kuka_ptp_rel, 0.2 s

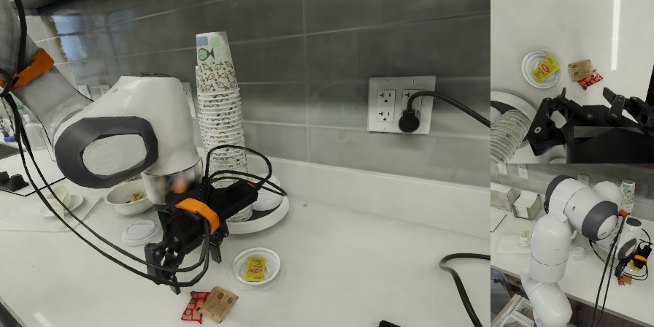R joints -30 11 10 -145 -7 156 -101, 435 -156 48, 1 -2 -100, -100 5 -1, 89. Camera 215 -515 423, 67 64 -39, 65 -75 -11

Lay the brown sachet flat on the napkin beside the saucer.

PTP_REL {A1 -0.95, A2 0.37, A3 -0.11, A4 0.72, A5 -0.24, A6 -0.70, A7 -2.93}
